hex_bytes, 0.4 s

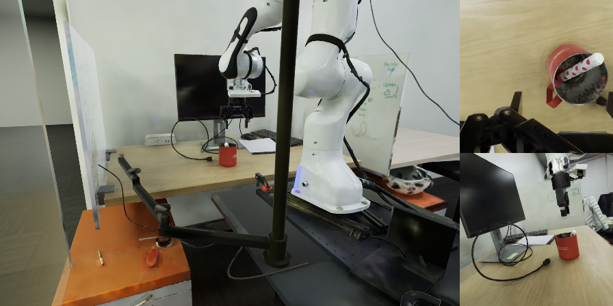R 31 212 1154, 0 100 0, -97 0 -24, 88. Camera 385, 0 27 96, 100 -1 0

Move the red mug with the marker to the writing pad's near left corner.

7CD80B95B7FA8078007F6
